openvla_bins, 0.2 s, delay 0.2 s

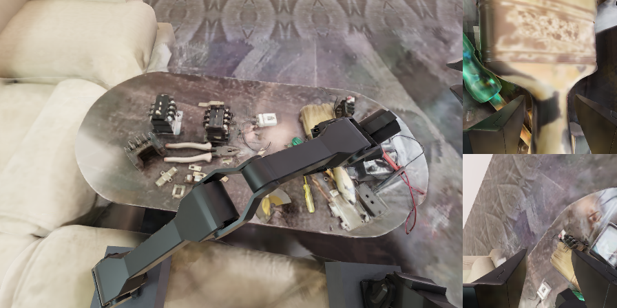R 372 -129 374, 4 -42 91, 47 81 35, 39. L 281 13 618, 33 11 94, 92 -26 -29, 43. Camera 590, 0 -44 -90

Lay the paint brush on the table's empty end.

128 128 128 128 128 128 116 128 128 129 128 128 128 44
